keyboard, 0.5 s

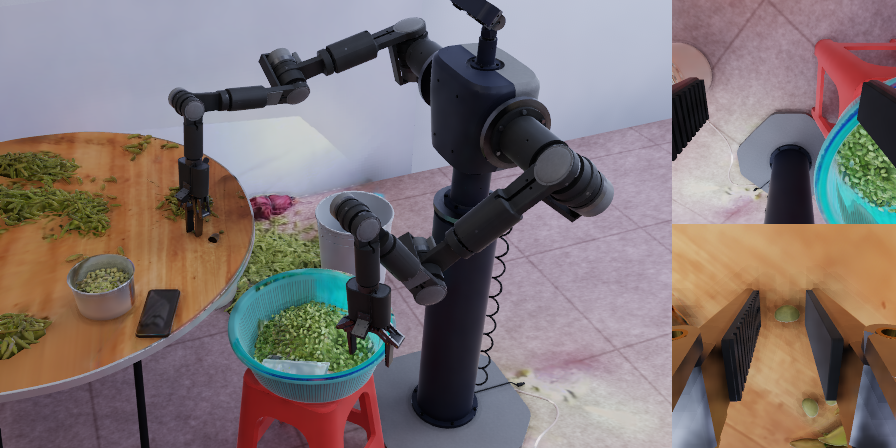R -376 1141 1646, -8 99 -10, -78 0 63, 25. L 73 1127 1150, 5 100 0, -88 5 47, 75. Camera 1157, 0 56 83, 100 0 0

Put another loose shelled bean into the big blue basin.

R> d3 r6 s1 x14
